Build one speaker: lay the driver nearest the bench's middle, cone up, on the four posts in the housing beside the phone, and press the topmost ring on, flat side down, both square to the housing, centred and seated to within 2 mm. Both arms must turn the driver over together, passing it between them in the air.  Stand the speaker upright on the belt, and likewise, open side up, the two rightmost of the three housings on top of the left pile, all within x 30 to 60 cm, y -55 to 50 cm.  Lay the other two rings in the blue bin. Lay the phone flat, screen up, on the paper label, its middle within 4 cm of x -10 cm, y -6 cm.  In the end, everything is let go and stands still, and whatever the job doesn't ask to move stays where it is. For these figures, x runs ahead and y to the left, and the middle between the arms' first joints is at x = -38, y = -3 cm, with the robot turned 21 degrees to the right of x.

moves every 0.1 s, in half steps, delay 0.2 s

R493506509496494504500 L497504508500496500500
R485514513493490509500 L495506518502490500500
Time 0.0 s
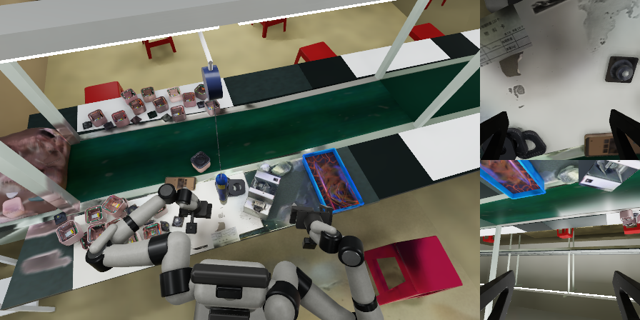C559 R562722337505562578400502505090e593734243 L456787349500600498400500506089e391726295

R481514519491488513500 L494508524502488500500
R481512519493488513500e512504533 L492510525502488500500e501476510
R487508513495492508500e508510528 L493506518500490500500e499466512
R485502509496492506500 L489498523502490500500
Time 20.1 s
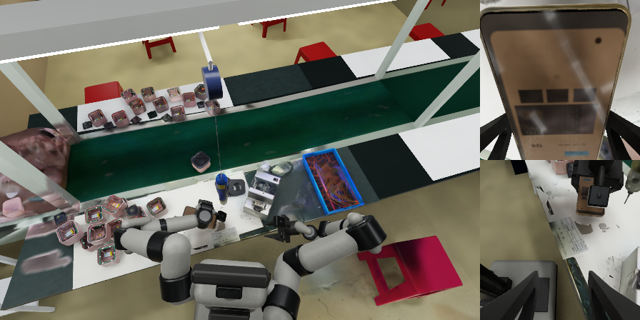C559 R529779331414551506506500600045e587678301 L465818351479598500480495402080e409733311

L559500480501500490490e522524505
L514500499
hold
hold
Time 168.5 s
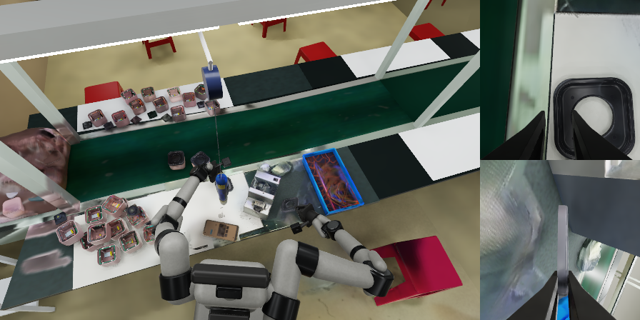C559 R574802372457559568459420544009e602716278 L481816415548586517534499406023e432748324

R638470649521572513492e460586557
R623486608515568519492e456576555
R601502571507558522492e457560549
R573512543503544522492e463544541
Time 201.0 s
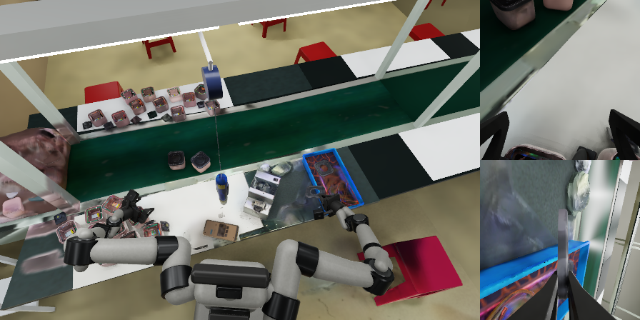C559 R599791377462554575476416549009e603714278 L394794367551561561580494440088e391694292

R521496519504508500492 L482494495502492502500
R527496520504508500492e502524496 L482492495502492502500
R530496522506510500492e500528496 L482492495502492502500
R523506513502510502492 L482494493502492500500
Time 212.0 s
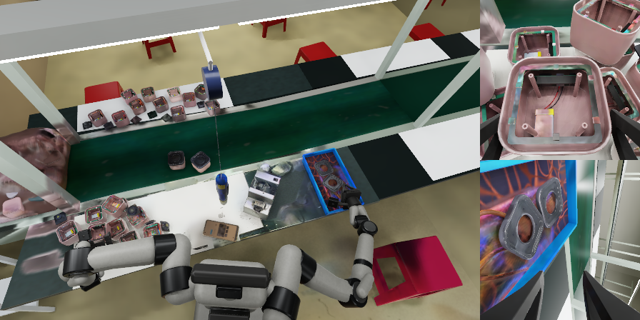C559 R628789387494542591496409542036e596747269 L345801331478556580596499527086e390698284

L498502496498500500490
L498500496498500500490
L498490496
L500478496
L502468500
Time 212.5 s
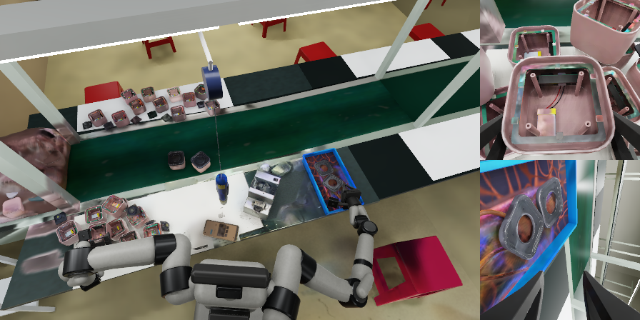C559 R628789387494542591496409542036e596747269 L344801331478557579596499527083e391698284

L500472502
L498468506
L502468504
L502464502
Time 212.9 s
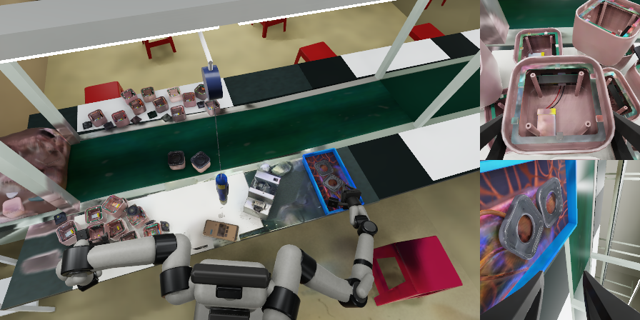C559 R628789387494542591496409542036e596747269 L344798330478558579596500527083e391694284

L500462504
L500466504
L502468504
L502466502
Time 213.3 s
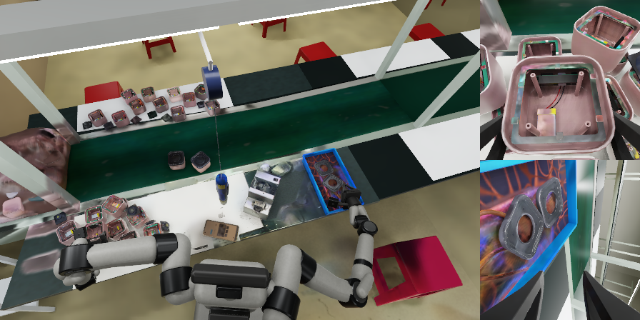C559 R628789387494542591496409542036e596747269 L344792330478558579596500527083e393689284

L502462504
L500460504
L500464502
L502478502
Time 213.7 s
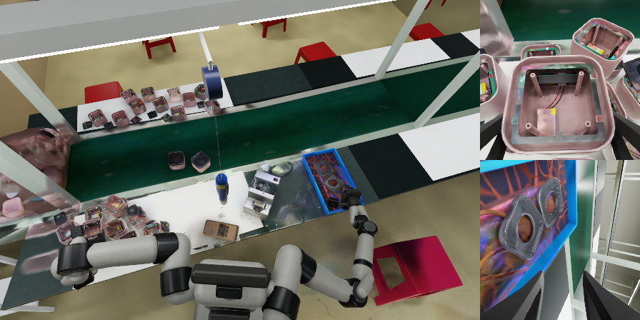C559 R628789387494542591496409542036e596747269 L344786330478558579596500527083e395684284

L502488502
L504494502
L502494502
L502494502
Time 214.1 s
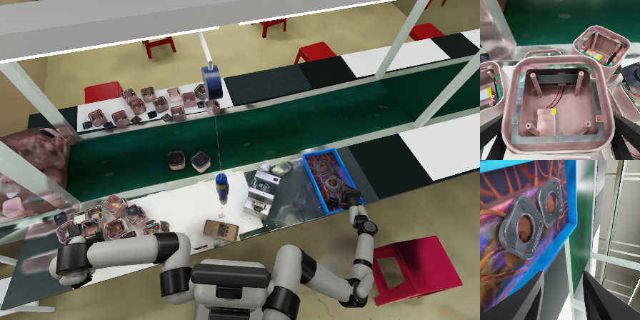C559 R628789387494542591496409542036e596747269 L344784330478558579596500527083e396682283

L502494502
L502496502
hold
hold
hold
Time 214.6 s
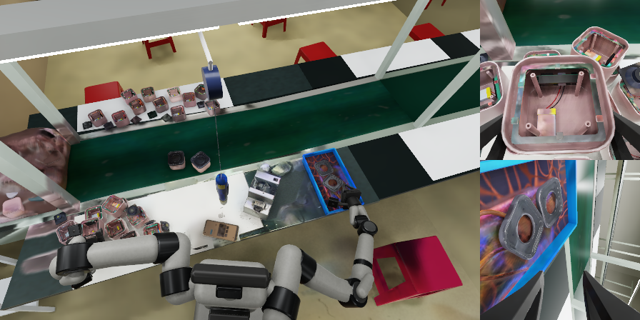C559 R628789387494542591496409542036e596747269 L344783330478557579596500527083e396682283

L501496512502502502490
L502494524504504502490
L502492532504506502490
L503488538504506502490
L500490536504506502490
L500492534504506502490
L498490536504506504490
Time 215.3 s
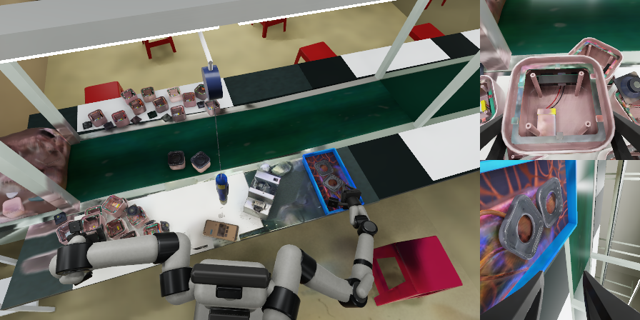C559 R628789387494542591496409542036e596747269 L345781335480555581597499524083e396681284

L500494528504506502490
L502494528502506502490
L500496530502504502490
L505492538504506502490
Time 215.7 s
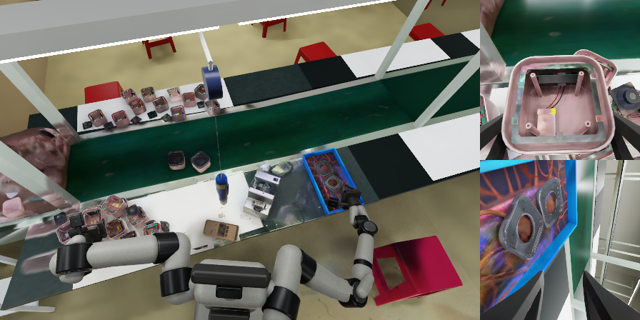C559 R628789387494542591496409542036e596747269 L345780340483553583598499521083e395682284

L504496534504506502490
L502496532504506502490
L500494534504504502490
L502496532502504502490
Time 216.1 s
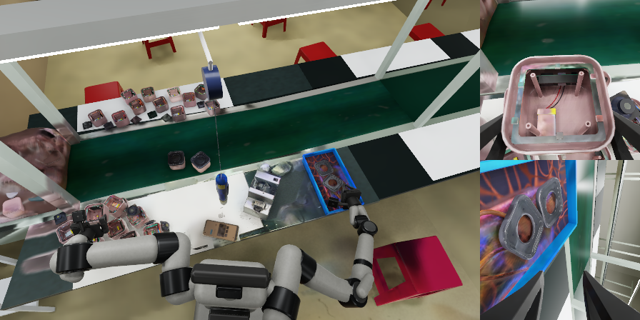C559 R628789387494542591496409542036e596747269 L347779346486551585599499517083e395683284

L502494528
L502496528502504502490
L502496530502504502490
L504496536504506502490
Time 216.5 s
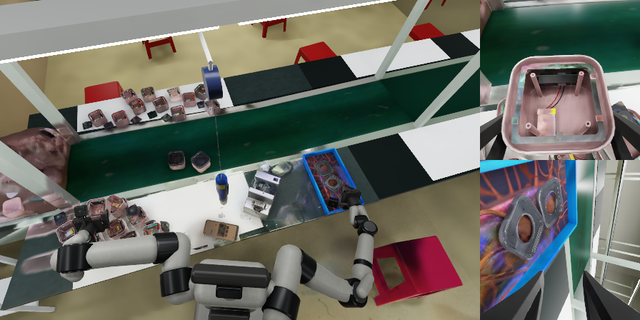C559 R628789387494542591496409542036e596747269 L348778351488550586599499514083e394684285

L504498532504506502490
L504500532
L506500532502504502490
L506498532502506502490
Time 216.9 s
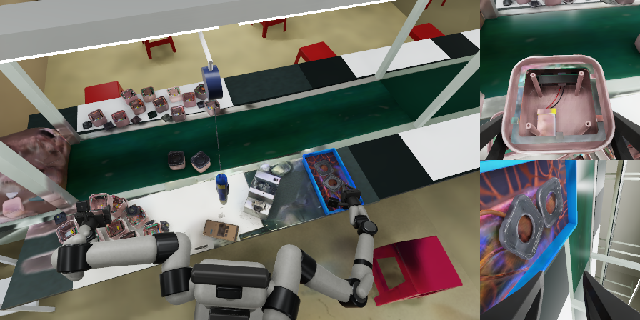C559 R628789387494542591496409542036e596747269 L349777358492548587599498510083e394685285

L504502524
L504500524502504502490
L506502528
L506504530502504502490
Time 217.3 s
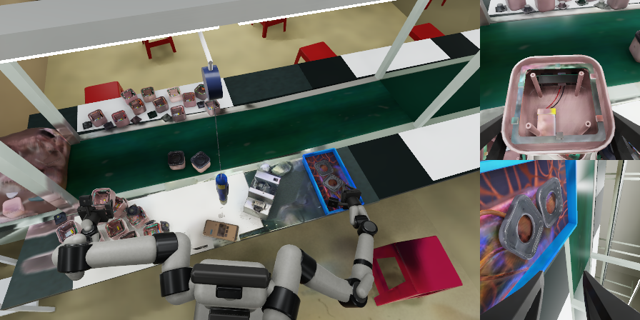C559 R628789387494542591496409542036e596747269 L351776363494546589600498507083e393686286

L506502532
L506504528502504502490
L506504530
L506504530502504502490
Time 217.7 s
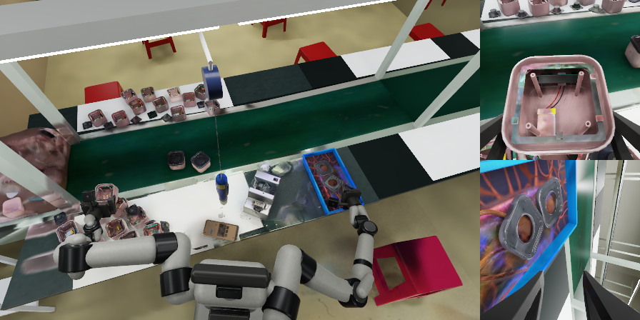C559 R628789387494542591496409542036e596747269 L353776369497544590600498504083e392688286

L504502524
L503504522502502500490
L506508524
L510508529502502502490
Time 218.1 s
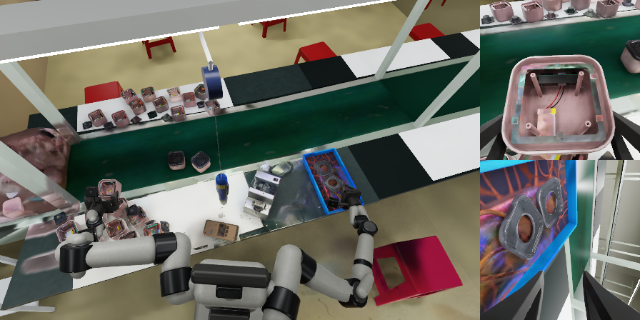C559 R628789387494542591496409542036e596747269 L355776374499543590600498502083e392690287

L510508529502504502490
L508508528
L506508526500502500490
L508506528500502500490
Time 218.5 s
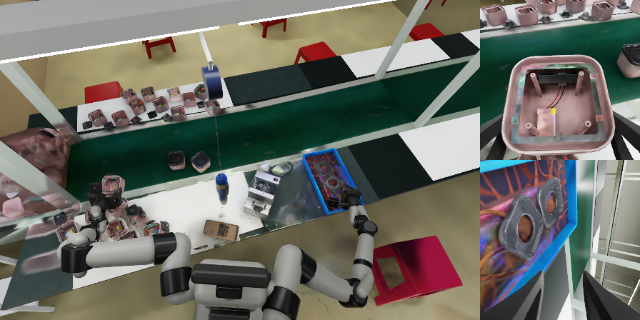C559 R628789387494542591496409542036e596747269 L357777380502542591600498499083e391694288

L503504522
L505508522502502502490
L505512522
L508514526
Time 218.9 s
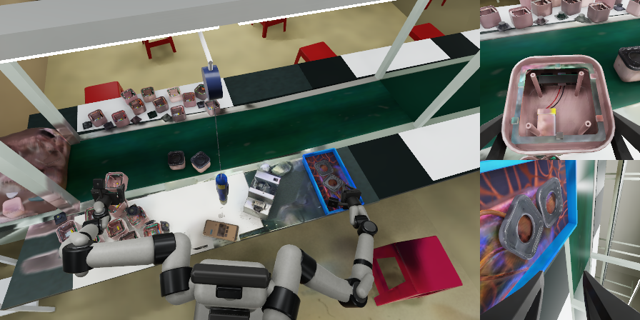C559 R628789387494542590496409542036e596747269 L360778384504542591600497497083e390697288

L510514525500500500490
L508512526
L508512526502502500490
L508512526
